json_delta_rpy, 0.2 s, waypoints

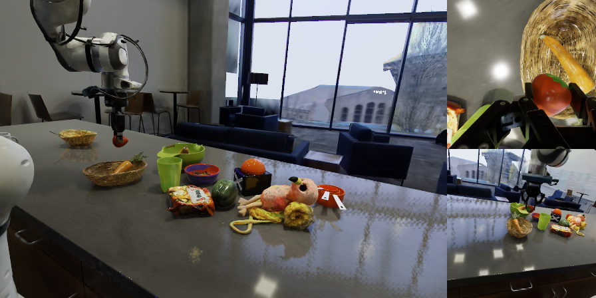R 521 243 173, -7 -6 -100, 54 84 -9, 44. Camera -123 -466 387, 88 41 -26, 43 -90 4

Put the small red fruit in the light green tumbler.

{"arm": {"position": {"x": 4.8, "y": -33.0, "z": 10.4}, "rotation": {"roll": 2.1, "pitch": 0.6, "yaw": 9.6}, "grip": 0.05}}
